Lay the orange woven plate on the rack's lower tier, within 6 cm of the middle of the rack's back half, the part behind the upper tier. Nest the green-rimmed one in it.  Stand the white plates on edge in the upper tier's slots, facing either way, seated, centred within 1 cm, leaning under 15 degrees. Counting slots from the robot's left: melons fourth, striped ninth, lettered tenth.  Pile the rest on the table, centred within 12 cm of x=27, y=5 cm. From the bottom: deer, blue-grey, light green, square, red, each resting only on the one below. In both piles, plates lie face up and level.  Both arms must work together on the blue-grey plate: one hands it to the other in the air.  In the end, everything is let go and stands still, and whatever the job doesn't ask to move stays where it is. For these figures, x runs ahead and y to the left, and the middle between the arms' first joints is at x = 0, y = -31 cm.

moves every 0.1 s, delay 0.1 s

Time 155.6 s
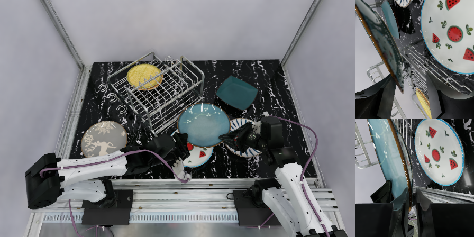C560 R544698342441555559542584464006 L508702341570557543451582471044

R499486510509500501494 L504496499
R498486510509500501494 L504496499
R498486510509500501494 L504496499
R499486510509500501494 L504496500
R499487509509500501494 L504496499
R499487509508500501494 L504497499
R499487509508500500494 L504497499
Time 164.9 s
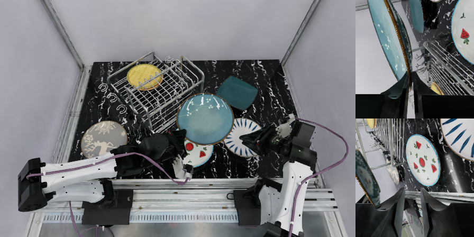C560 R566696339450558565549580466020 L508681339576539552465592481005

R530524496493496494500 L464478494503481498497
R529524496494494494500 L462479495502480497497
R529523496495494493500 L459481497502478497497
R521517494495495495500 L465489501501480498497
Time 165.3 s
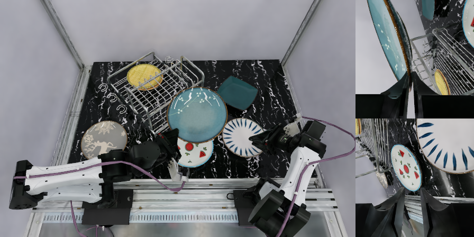C560 R578703342455564562555575462020 L500672335571532562473595482005

R522517494495496494500 L463494502500480499497
R526517496496496494500 L461498503500479499497
R533519498496497493500 L456499501500478500497
R526516497496498494500 L463501502500481500497
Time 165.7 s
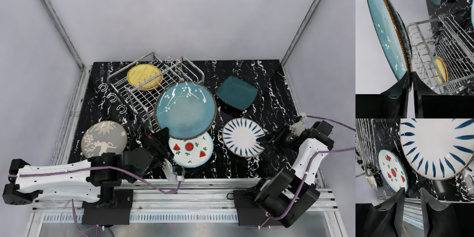C560 R588709343458569559560570462020 L492667333565527571481596480005

R526517497495497494500 L460502505500480500497
R527516497496497493500 L458505507499478500497
R534519499495497493500 L453508507499477501497
R524516496495498495500 L461509506499481503497
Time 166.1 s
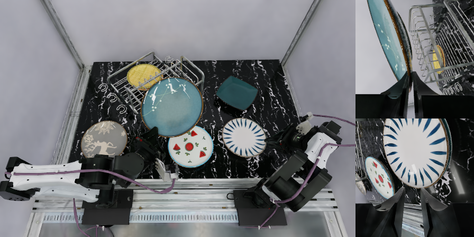C560 R597714344462572558565565461020 L484664333558524578490597478005

R519516496494497495500 L456510508500479502497
R517517497494496495500 L451512509500476502497
R515516497493497497500 L453514508500478503497
R508517497493496499500 L448515509500476503497
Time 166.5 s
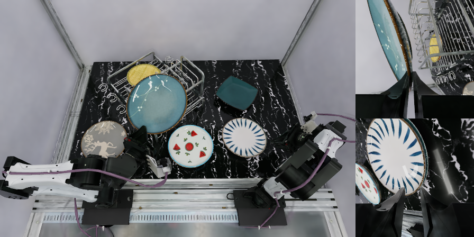C560 R606720346466576555571559462020 L474663334549522585501597474005

R500515496492495501500 L444516511500474503497
R495510496493496502500 L450516510501476505497
R489510497492495505500 L448520510501475506497
R483509497492494506500 L444523510501473506497
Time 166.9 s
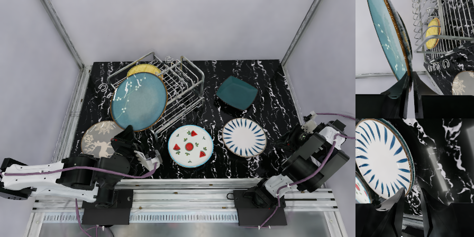C560 R609725347467579551574556462020 L462664335536521591517594472005

R482507496492494507500 L449522509501476508497
R482506495492495507500 L447526509500474508497
R483505494492495507500 L446531508500473509497
R484503494493496507500 L454530506500476511497
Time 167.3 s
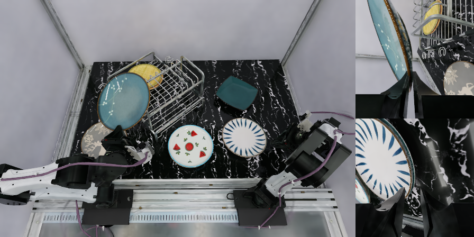C560 R607728349462580547574556464020 L453666337524522594530591471005

R485501493494497506500 L454538505499475513497
R487499491494498506500 L455546504497475514497
R488497491495499505500 L459544503497478516497
R487497491495499505500 L460549501495478516497
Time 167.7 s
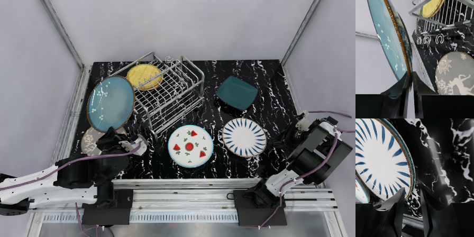C560 R607729349461580545574557465020 L443674339505525597543587475005

R487497491495499505500 L464552499493480514497
R487497490495499505500 L467553499493481514497
R487497490495499505500 L467558498491481514497
R487497490495499505500 L470558497491482513497
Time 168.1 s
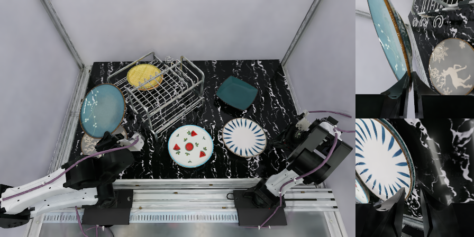C560 R607729349461580545574557465020 L438683340493530595549584477005

R487497490494499505500 L472558496491482511497
R487497490494499505500 L471560495491483512497
R487497490495499505500 L472557494491485512497
R487497490495499506500 L472553493491486512497
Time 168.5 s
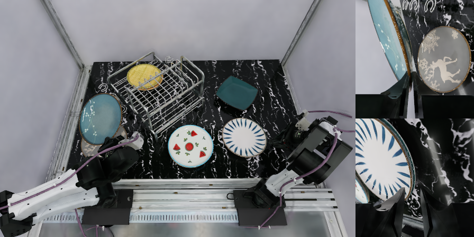C560 R607729350461580545575557465020 L435696340483536592556580478005

R488497490495500506500 L473545492492488513497
R488497490495500506500 L474539491493489514497
R488497490495500506500 L474535490493491515497
R488497490495500506500 L472532489493491516497
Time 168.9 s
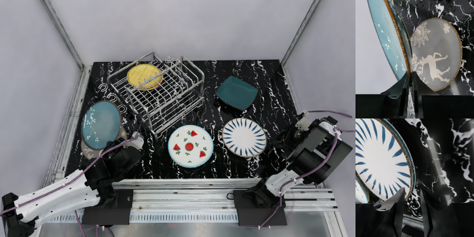C560 R607729350461580545575557465020 L434706341479541589561576479005

R488497490495500506500 L471529489493492516497
R488497491495500505500 L470527489493492517497
R490497492496500504500 L470527488493492518497
R493498495497500503500 L470526488493493518497
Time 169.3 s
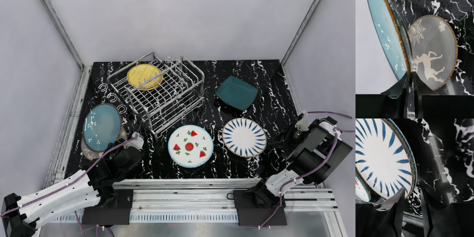C560 R605729348458580543573558464020 L433710341477543587563575480005

R494498496498500502500 L470527487493493518497
R495498497 L470524487493493518497
R495498497 L471521487493493519497
R496498498 L471518488494494519497
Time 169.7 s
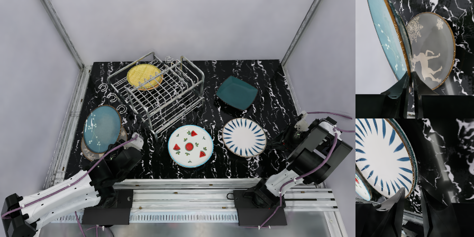C560 R605729348458580543573558463020 L433712341477544587564574480005

R496498498 L471517488494494519497
R496498498 L471516487494494519497
R496498498 L470516487494494519497
R496498498 L470516487493494519497
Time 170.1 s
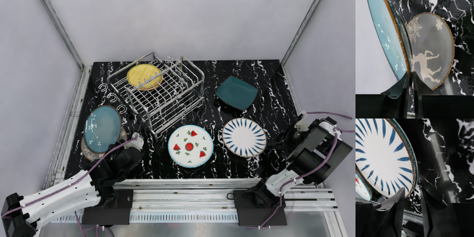C560 R605729348458580543573558463020 L433712341477544587565574480005

R496498498 L470516487493494520497
R497498499 L470516487493494520497
R499499499 L470516487494494520497
L470516487494494520497
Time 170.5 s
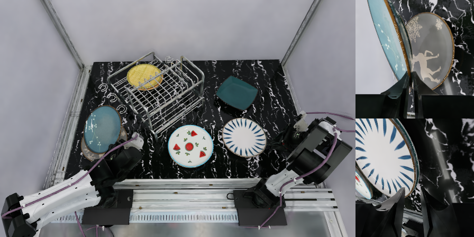C560 R604728347457580542572558463020 L433712341477544587565574480005

L471516487494494520497
L470516487494494520497
R498502502499499501500 L470519487492494521497
R497505504498498502500 L469522486491494523497
R495508506496496503500 L468526486490494524497
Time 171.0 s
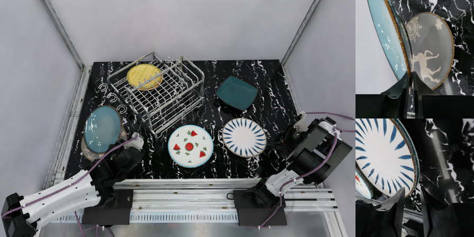C560 R603728348456580541573558464020 L433713341476544587564574480005

R494511507495496504500 L467529485489494525497
R493513506494496505500 L466529484489494525497
R493513504494496505500 L467527484489494525497
R495510502496498504500 L467523485490495523497
